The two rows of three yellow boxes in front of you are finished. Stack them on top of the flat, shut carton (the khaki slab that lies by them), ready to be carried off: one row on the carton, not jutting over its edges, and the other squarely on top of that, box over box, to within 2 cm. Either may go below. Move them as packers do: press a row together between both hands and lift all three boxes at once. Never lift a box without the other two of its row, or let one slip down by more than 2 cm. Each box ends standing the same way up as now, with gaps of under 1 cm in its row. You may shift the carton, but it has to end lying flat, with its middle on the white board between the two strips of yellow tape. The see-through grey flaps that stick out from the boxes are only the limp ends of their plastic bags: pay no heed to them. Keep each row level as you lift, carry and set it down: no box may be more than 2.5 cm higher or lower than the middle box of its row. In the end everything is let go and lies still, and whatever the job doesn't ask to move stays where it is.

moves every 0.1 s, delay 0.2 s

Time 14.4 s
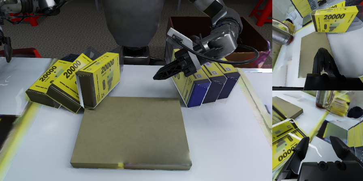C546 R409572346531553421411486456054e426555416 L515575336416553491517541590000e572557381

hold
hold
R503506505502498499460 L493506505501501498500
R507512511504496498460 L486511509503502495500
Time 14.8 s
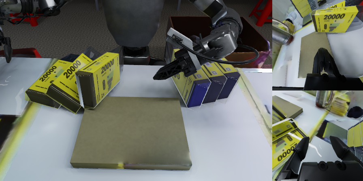C546 R409573346531553421412486456054e426556416 L515575336416553491517541590000e571557381

R512523519507492495460 L476520516505504491500
R516529524509490494479 L470525519506505489500
R519535528511488492500e502496511 L465530524506506487500
R521537531512487492500e501495511 L463534526507506485500
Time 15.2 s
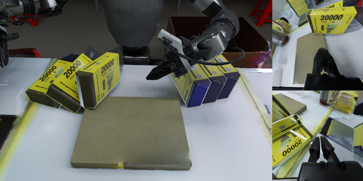C546 R412578350538556426414492450002e427556417 L509579340418557497521536591000e569558380

R522535524510488491500 L465532524506506485500
R521533517508489492500 L469531521506505486500
R518529509507492493500 L476525516504504489500
R514527506506494496500e498500495 L480521512502503491500
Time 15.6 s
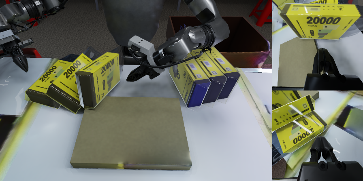C546 R418589359551562440421505439000e428556420 L497587348426567507532525591000e563562375

R511520503504497498500e497497498 L486515507500501494500
R508514500 L490510504499500496500
R505506498 L495506501
R502502499 L497502499
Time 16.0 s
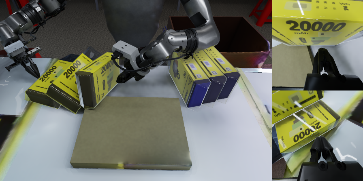C546 R423599362559563449427514433000e428557418 L489594353433573514538517591000e556564371

L499501498
hold
hold
hold
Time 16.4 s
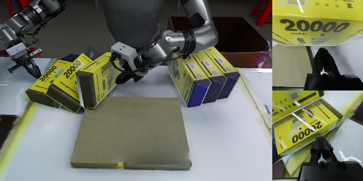C546 R424600362559563449427514433000e428557418 L488596354434574514537516591000e554565371

hold
hold
hold
hold
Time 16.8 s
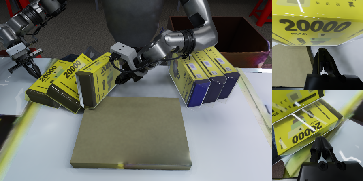C546 R424600361559562449427515433000e428557418 L488596353435575513537517591000e554565371

R503498504 L496499503
R506495508 L493499505
R507494505 L493500505
R506494498498500499500 L494501503
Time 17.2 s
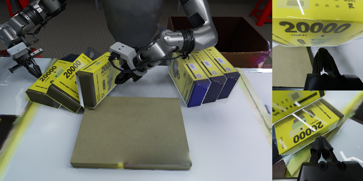C546 R425600362560562449427515433000e428557418 L488596353435575513538518591000e554565371

R507496495498499499500 L495500502500500500500
R511496495497498498500e497494501 L496500502500501501500
R514495494497497498500e497493502 L497499503
R516495494497496497500 L496498504
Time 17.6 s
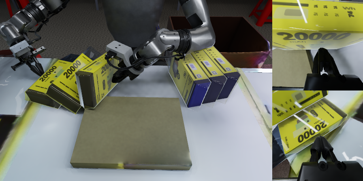C546 R426600364558563449426515435000e428555421 L485596355435575512538518591000e552565371

R517494494497496497500 L496498504
R516495495497496497500 L496498504
R516495495497496497500 L496498504
R515495495497496497500 L496498503
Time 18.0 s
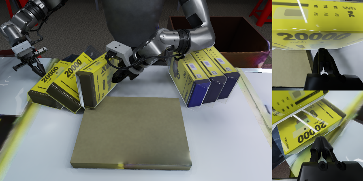C546 R428599363558563448426515435000e427554422 L485596355435575512537518591000e552565371

R516495496497496497500 L496498503
R516495496498496497500 L497498503
R517495496498496497500 L497498503
R517495496498496497500 L497498503
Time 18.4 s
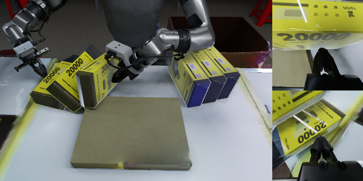C546 R430599362558563448425514435000e428554422 L485596355435575512537518591000e552565371

R518495496497495497500 L497499502
R519494496497495496500 L497499502
R519494497497494496500 L497499502
R520494497497494496500 L497499502
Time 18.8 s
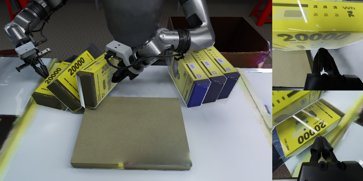C546 R431599361556563447424514436000e428554423 L485596355435575512538518591000e552565371

R521494497497494496500 L497499502
R522493496497494496500 L498499502
R521493496497493495500 L497499502
R519493498497493495500 L497498502
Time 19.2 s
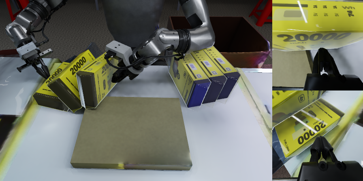C546 R432599360555564446423513437000e428554423 L485596355435575512538518591000e552565371

R518493498497493495500 L497498502
R518493498497493495500 L497499502
R518493498497493495500 L497499502
R518493498497493495500 L497498502
R518493498497493495500 L497498502
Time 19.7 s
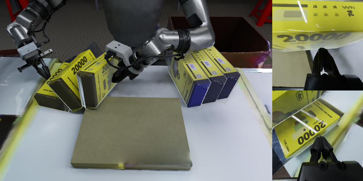C546 R433599360555564446423513437000e428554423 L485596355435575512538518591000e552565371

R518493498497493495500 L497499502
R513496499497493495500 L497498502
R509498499497493495500 L496498502
R503499499498494496500 L498499501
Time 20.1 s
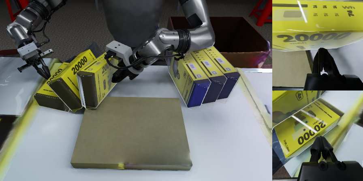C546 R433599360555564447423513437000e428554423 L485596355435575512538518591000e552565371

R498500500499497499500 L500500500500500500500
R495493505
R492485510
R495476507
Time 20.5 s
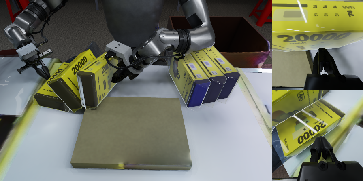C546 R433599360559562448426515434000e428554422 L485596355435575512538518591000e552565371

R500470501
R518472495
R531476492
R538485488
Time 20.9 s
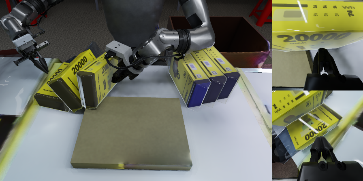C546 R432592363559563449427515434000e427550425 L485596355435575512538518591000e552565371

R536491487
R530497489
R526500492
R520500495
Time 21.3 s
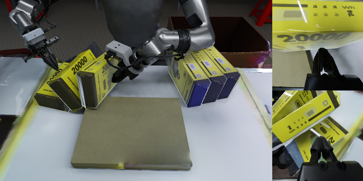C546 R443587359559562448427514433000e427548426 L485596355435575512538518591000e552565371

R517499496500500499500
R514499497e502508497
R513498497499499499500
R514498497
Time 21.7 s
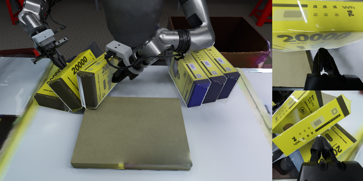C546 R451587356559562448427515434000e427549424 L485596355435575512538518591000e552565371

R511499497
R512499496
R512498497
R512498497
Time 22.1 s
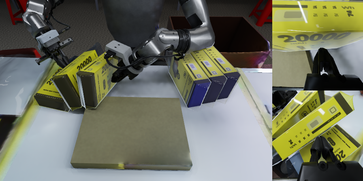C546 R455587355559561448427514433000e427551423 L485595355435575512538518591000e552565371

R513497497
R513498497
R512499497
R508500498
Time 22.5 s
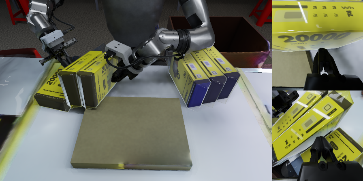C546 R459586354560561448427514433000e427553421 L485595355435575512538518591000e552565371

R508498500
R508497501500498498500
R508496501499497498500
R508496501499497497500
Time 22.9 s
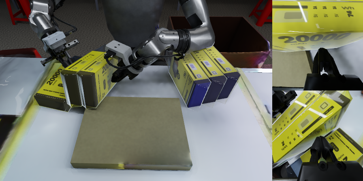C546 R459587353557563447425513435000e426553420 L485595355435575512538518591000e552565371

R507496501499497497500
R507496501499497497500
R507497501499497498500
R506497500499498498500
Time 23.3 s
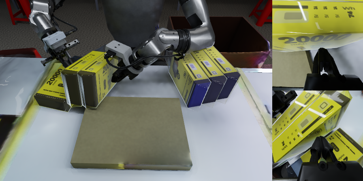C546 R460587353558563447425514435000e426553420 L485596355435575512538518591000e552565371

R506497500499498498500
R504497500 L502500499
R502497499 L504500498
R502497499 L505495492
R500499499 L506490486
R499499498 L502485478
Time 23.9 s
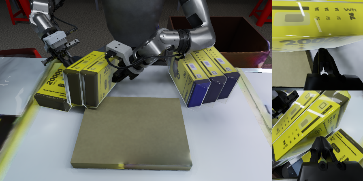C546 R460586353559562448427514434000e426553420 L485595355435575513539518590000e552565371

R499499498 L498482475
L495484479
L494489484
L495495491
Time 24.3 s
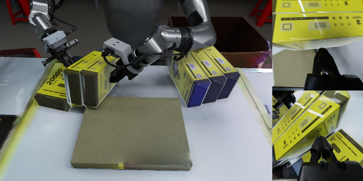C546 R460586353560561449427515433000e426553419 L484589348434574512539520590000e550562366

L496499495
R502498499 L494498500500499501500
R505496499499499500500e497496499 L491496504500501502500
R509493500498497498500e498496498 L488493508500504504500
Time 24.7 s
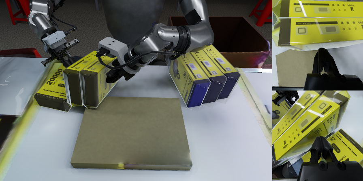C546 R460586353560561449427516433000e426553419 L483588346435575513539517591000e548560364

R515490501497495494500 L485491511500506505500
R515490502497496494500 L486491511499506505500
R515491502497496494500 L486491511499506505500
R515491502498496494500 L486492510499506505500
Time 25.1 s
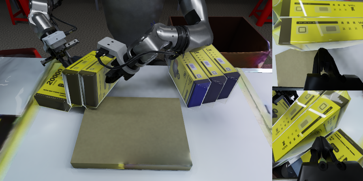C546 R460586353558563448427514434000e426552419 L482588346435575513538516591000e547560364

R514491502498495494500 L486492510499506505500
R514491502498495494500 L486491510499506505500
R514491501497495494500 L486491510499506505500
R514491502498495494500 L486492511500506505500
R514491502498495495500 L486492510499506505500
R516489502498495494500 L486491512499507506500
R517488502498494494500 L486491513499507506500
R517488503497494494500 L486491515499507506500
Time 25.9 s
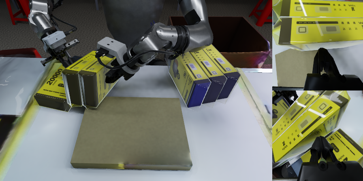C546 R460586353558562448426514434000e426552419 L482588346435575513537516591000e547560364

R518489504497493494500 L486491516499507506500
R519488505497493493500 L487491518500508506500
R520488507497492493500 L488491520500508506500
R521488508497492493500 L489491522500508506500
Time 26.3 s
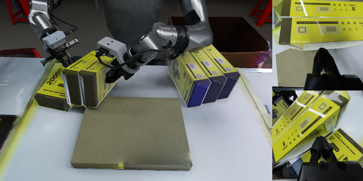C546 R460586353558563448426514435000e426552419 L482588346435575511536517592000e547561364

R521488509496492493500 L489491522500508506500
R521488509496492493500 L489490522500508506500
R520488509496492493500e500495505 L489490521500507506500
R520488509496491494500e499494504 L489490521499507506500
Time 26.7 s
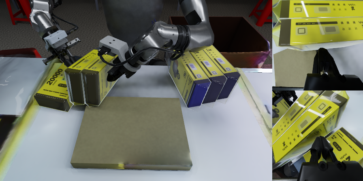C546 R460586354559563449426515434000e426552420 L483588348435575512536517592000e549561365

R521488509496491493500 L489490521499507506500
R521488509496492493500 L490490520499507507500
R522489510497492493500 L490490521499507507500
R522489511497491493500 L490490521499507507500
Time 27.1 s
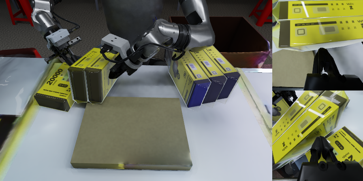C546 R461587357560563450428515432000e426550422 L484588352435575512536516592000e550562366

R521488511496491493500 L490490520498506506500
R521488511496491493500 L490490520498506506500
R521488511497491493500e500493505 L491490519498506506500
R522489511497491493500e499492504 L491491519498506507500
